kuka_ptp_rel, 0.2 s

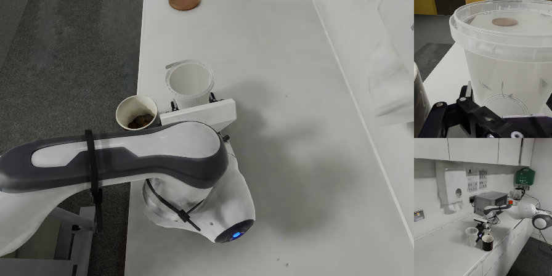R joints 2 66 10 -51 66 97 64, 731 334 48, -17 95 -27, 98 18 2, 81. Camera 745 -30 546, 3 45 -89, 100 -7 0

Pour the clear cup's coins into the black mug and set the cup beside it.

PTP_REL {A1 0.00, A2 -0.33, A3 0.04, A4 -0.57, A5 0.11, A6 0.26, A7 -0.51}
GRIP(40.0)
